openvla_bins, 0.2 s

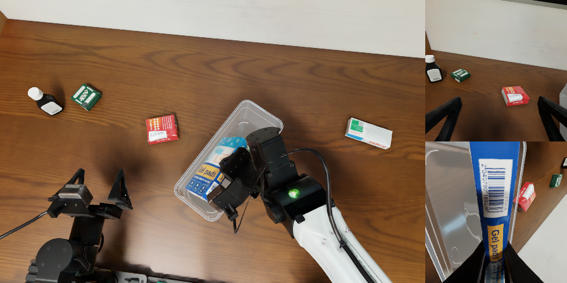R 31 58 638, -48 -10 87, -64 -64 -43, 15. L -244 72 595, 6 -90 43, 99 1 -12, 89. Camera 761, -1 -31 -95

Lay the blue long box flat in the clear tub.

122 127 141 130 127 128 26 128 128 128 128 128 128 255
